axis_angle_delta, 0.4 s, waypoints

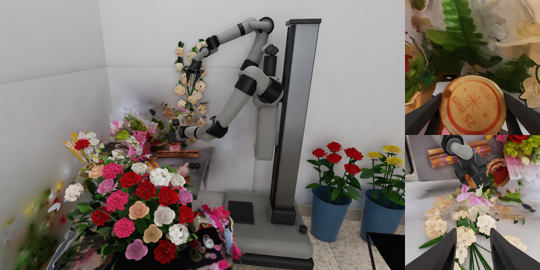R 394 -148 427, 29 0 -96, 96 0 29, 34. L 507 -194 71, 36 -80 -48, -91 -41 0, 60. Camera 131 1233 631, 13 -93 -34, -99 -14 0

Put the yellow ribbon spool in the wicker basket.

right position: 0.0 0.0 0.0; gripper: 3.5
left position: 6.5 1.1 1.4; rotation: 0.01 -0.01 1.00 23.3; gripper: 4.8
